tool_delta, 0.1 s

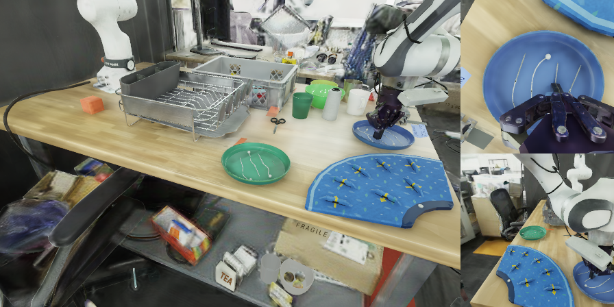R 489 398 744, 1 100 1, -96 1 -29, 1. Camera 414, 1 54 84, 100 -2 0

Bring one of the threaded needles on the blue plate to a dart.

R501500457500500499499
